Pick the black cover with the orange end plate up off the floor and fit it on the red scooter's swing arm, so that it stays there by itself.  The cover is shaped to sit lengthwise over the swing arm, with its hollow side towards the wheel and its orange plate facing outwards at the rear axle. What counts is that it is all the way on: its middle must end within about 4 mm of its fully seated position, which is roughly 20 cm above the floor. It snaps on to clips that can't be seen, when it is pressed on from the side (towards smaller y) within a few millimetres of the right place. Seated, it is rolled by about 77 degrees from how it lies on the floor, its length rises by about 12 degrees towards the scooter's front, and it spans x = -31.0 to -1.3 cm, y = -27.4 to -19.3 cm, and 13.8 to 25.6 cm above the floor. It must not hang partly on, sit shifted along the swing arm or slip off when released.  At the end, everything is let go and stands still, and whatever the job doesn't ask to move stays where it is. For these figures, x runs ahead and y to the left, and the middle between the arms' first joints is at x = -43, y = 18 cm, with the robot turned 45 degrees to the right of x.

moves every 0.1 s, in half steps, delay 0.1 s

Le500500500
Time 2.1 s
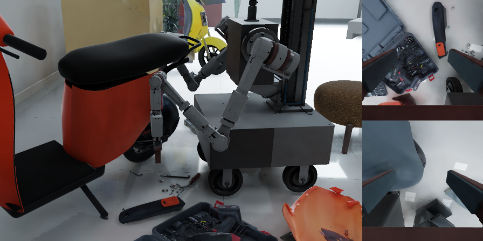C519 R478657814501600499491501600078e521649830 L478670612500600501489499599078e540648612

R502506502 L495500506502506500500e498500502
R502506502 L491502509502512500500e498498500
L489506509500516500500e498498498
L487508511500520500500e496498498
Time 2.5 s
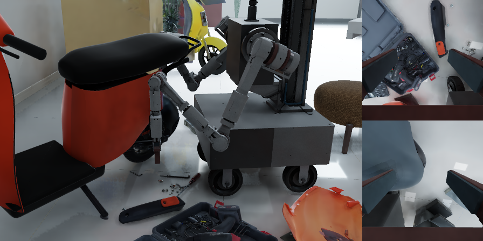C519 R478657814501600499491501600078e521649830 L478671613501600501495499600078e540648611

L485508515502524500500e496496496
L482510516504530500500e495496493
L482512518504534500500e495494493
L482514520502538500500e493494491
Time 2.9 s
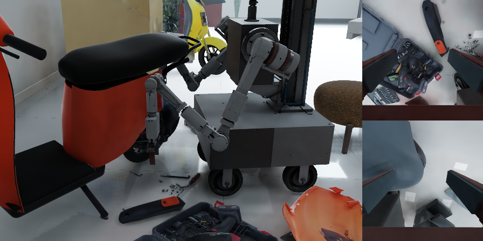C519 R478657814501600499491501600078e521649830 L475673616502600503516497599078e539647610

L480516522502542498500e491492491
L480518522504544498500e491490489
L482520524506546499500e493492489
L482522524506548499500e491492489
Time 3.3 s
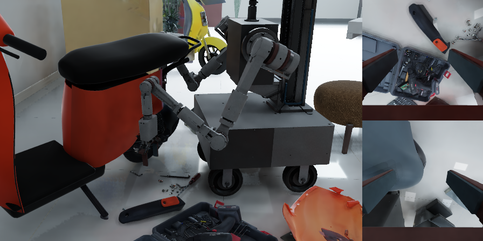C519 R478657814501600499491501600078e521649830 L471677620504600505547494588078e537646607

L483524527506550499500e491490487
L485526527506550499500e491490487
L485528527508552499500e491490487
L487530527510554499500e491488485
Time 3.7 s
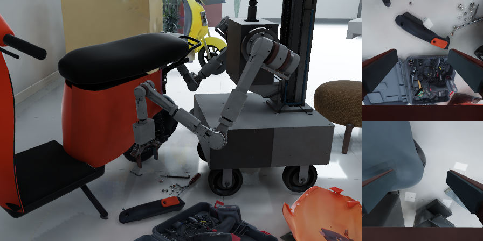C519 R478657814501600499491501600078e521649830 L467683625508599508576489564078e536644605

L490532525510554499500e491488485
L492532525510554499500e491488485
L494532525512554499500e489486485
L496532522512552499500e491486485
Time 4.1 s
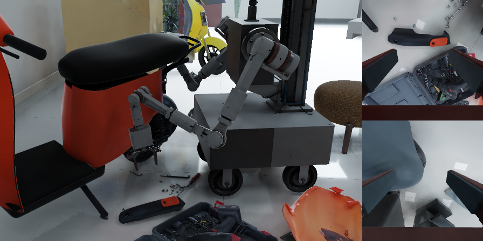C519 R478657814501600499491501600078e521649830 L465690631513598512595484526078e534641601

L498534520512552501500e491488485
L500536520514552501500e491486485
L502536516514550499500e491486485
L503534512514548499500e489486487
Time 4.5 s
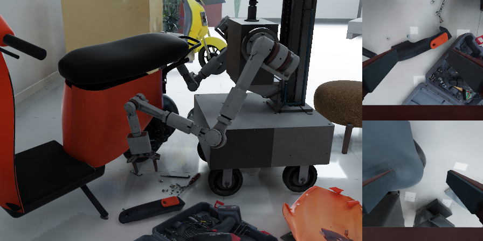C519 R478657814501600499491501600078e521649830 L465697635518597515598484489078e532638598

L503534510516546502500e491486485
L503534508516544504500e493486485
L505534507516542504500e493486485
L506532505516540504500e491484487
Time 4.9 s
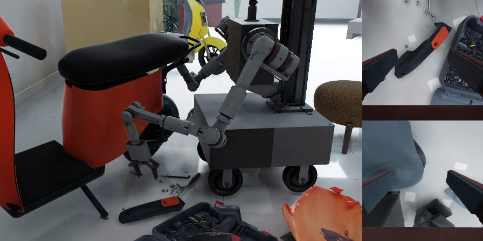C519 R478657814501600499491501600078e521649830 L467705638524595520586489450078e530635594

L504532500514538503500e491484489
L504530498514536503500e491484491
L504528498514534503500e491486489
L504528496514532505500e493486489
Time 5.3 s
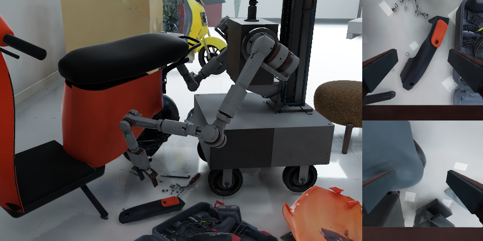C519 R478657814501600499491501600078e521649830 L468712638528593524568498427078e529632592

L503526494514530505500e495488489
L503524492514528505500e495488491
L501522492512524505500e495490491
L501520490512522505500e497490492
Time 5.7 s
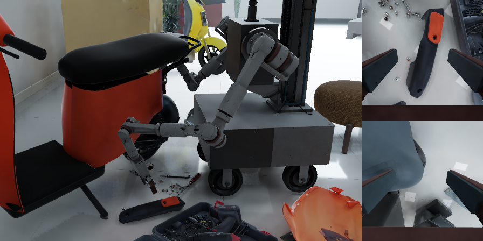C519 R478658814501600499491501600078e521649830 L469718636530592527550509414078e528629589

L501518492510520505500e497490492
L499516492507518507500e497492492
L499514492507516507500e499494494
L501512492508512505500e498494496
